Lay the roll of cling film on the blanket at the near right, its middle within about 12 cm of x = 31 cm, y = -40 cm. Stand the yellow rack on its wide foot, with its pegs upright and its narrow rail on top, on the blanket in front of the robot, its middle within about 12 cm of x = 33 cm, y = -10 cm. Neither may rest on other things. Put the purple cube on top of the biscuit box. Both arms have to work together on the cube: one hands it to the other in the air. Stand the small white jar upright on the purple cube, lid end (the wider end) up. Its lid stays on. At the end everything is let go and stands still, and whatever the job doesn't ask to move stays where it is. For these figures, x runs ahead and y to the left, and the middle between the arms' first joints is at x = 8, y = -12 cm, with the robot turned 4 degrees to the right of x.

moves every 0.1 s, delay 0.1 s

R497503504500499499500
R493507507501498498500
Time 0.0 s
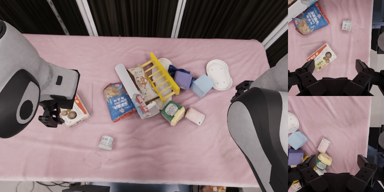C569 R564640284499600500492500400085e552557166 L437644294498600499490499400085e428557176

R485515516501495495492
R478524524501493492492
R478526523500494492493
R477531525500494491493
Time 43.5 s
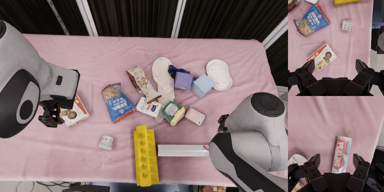C569 R572688275507599491517490402068e560549190 L437644294498600499490499400085e428557176

R454489521498481505492
R453493522498481505493
R452497523498481505493
R453500523497481505493
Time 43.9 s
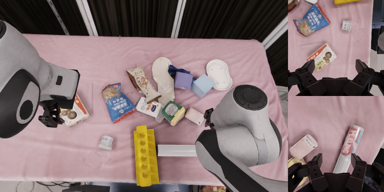C569 R560684281507600495535493406057e561549190 L437644294498600499490499400085e428557176

R452503524497481504492
R452505526497480504493
R453507527497481504493
R451508528497480504493
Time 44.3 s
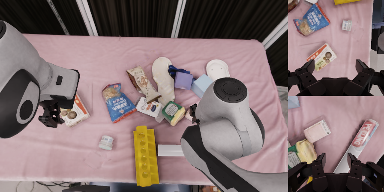C569 R548682287506600496551494414046e560549195 L437644294498600499490499400085e428557176

R450508529498480504493
R451508529498481504493
R449508529498481504493
R448508529498481504493
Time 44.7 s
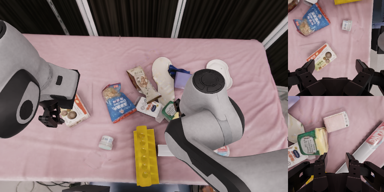C569 R537682292505600497564495423039e558548202 L437644294498600499490499400085e428557176

R450509528498481504493
R448510528498481504492
R448512528498480504493
R449512528499481504493
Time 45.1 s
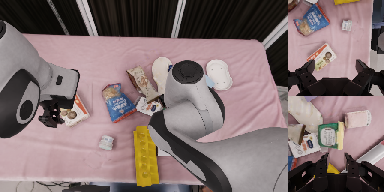C569 R523682300504600499577496437028e553549210 L437644294498600499490499400085e428557176

R451522526499482504500
R454532524498484504500
R458538521498485504500
R468534516497489503500
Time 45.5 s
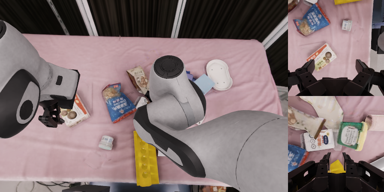C569 R513684306502600501586498449025e548550218 L437644294498600499490499400085e428557176

R475534513498492503500
R480531510498494503500
R483529508498495503500
R484527506498495503500
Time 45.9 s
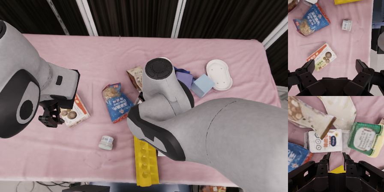C569 R507693309502600501590499456025e543553227 L437644294498600499490499400085e428557176

R485524506498496502500
R485521505498496502500
R486520505498497502500
R486519505499497503500
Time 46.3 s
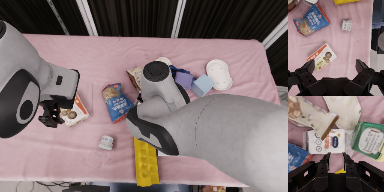C569 R506697310502600500590498457025e541555231 L437644294498600499490499400085e428557176

R487519505499497503500
R487519505499497503500
R488516504498497502500
R489513504498497502500
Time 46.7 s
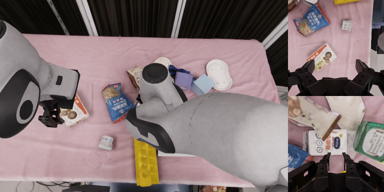C569 R505700310501600501591499458025e539556233 L437644294498600499490499400085e428557176

R489511504498497502500
R490509504498497502500
R490509503498498502500
R490509503498498502500
